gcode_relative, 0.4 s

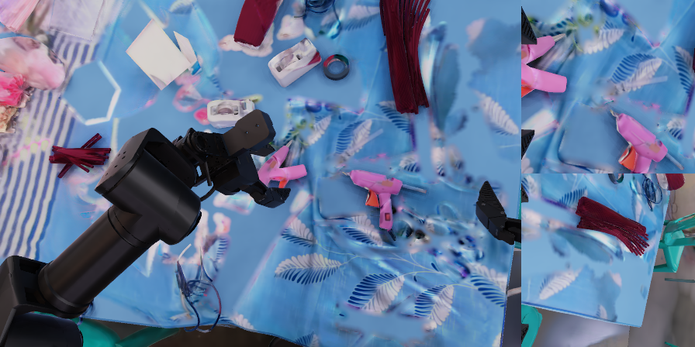R 477 -231 151, 78 13 -61, 17 -99 1, 108. L 500 169 94, 16 -32 -93, -92 -39 -2, 81. Camera 310 2 852, 23 25 -94, 5 -97 -24

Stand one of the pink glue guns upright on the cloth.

T2 G91 G1 X11.9 Y-7.1 Z-5.3 A1.6 B2.6 C-5.2 S79.8
